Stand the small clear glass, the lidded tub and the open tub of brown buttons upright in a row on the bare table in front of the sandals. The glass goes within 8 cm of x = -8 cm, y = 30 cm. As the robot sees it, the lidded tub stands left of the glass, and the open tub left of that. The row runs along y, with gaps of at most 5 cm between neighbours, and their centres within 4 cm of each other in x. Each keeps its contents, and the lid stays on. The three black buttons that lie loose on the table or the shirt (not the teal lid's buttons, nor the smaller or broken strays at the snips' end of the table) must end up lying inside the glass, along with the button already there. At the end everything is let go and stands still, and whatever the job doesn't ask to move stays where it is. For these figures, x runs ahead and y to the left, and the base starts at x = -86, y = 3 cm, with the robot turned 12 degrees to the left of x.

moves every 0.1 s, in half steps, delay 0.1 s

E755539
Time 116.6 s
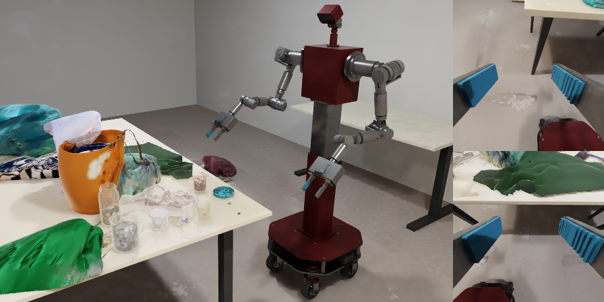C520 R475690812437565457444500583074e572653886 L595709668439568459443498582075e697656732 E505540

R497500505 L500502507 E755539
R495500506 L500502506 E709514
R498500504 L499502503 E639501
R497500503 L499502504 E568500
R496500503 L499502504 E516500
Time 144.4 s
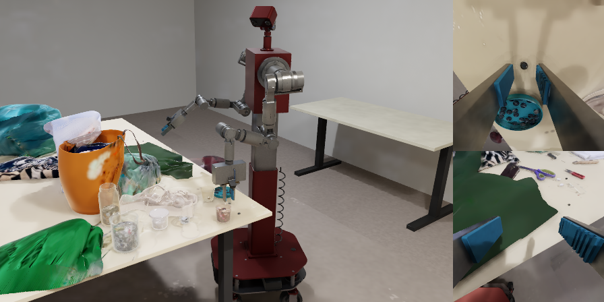C520 R400690840425565491488500599074e519653861 L502710654500600500408499461030e550654690 E551547

L498506501501500497500
L500504500e509506473
L500506500e518508468
L500508500
L499506498
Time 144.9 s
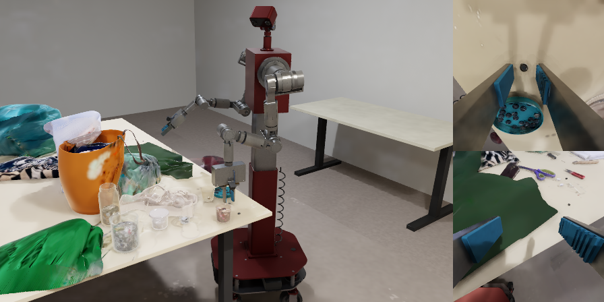C520 R400690840425565491488500599074e519653861 L501712654500600500408500461030e553655684 E551547

L500506500
L500506500e516504476
L500506500e517506471
L502506499
L500506500
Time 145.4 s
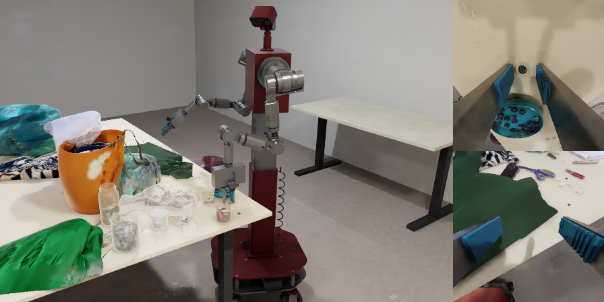C520 R400690840425565491488500599074e519653861 L501713654501600499408500461030e555656680 E551547

L500506500
L500506500e511502484
L500506500e513502480
L502506499
L500506500
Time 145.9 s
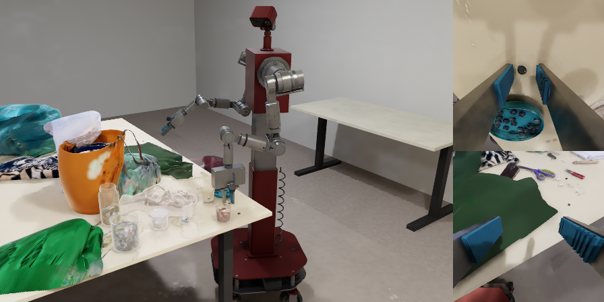C520 R400690840425565491488500599074e519653861 L501715654500600500408500461030e557656678 E551547

L500500500
L500500500
L500500500
L500498500
L501498502
hold
L500498500500500500477
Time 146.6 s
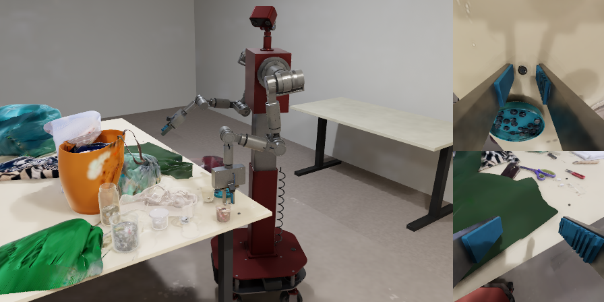C520 R400690840425565491488500599074e519653861 L501715654501600500408500461030e557656678 E551547

L502500499500500500477
L500500500500500500494
hold
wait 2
L498486501
L497470502
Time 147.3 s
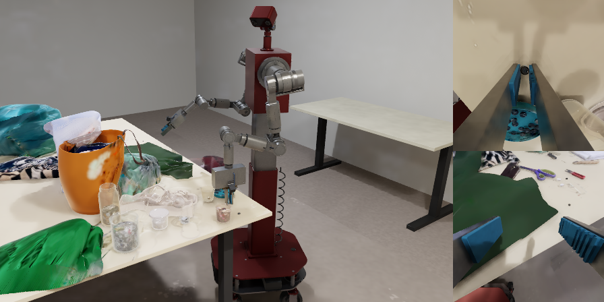C520 R400690840425565491488500599074e519653861 L502714654502600500408501461012e555656678 E551547

L483454506
L470442512
L457440517
L449440520e431488491
L438442522e427484489
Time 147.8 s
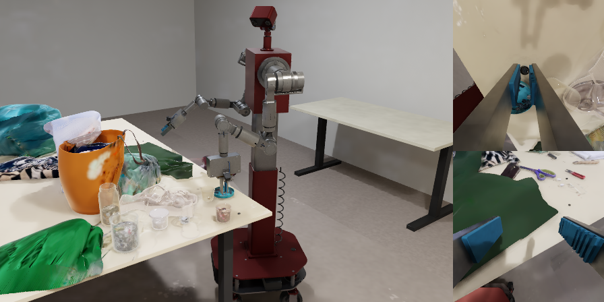C520 R400690839425565491488500599074e519653861 L493699658501600500408501461012e543654678 E551547

L438448525
L436450526
L434452527
L462472514
L488492503
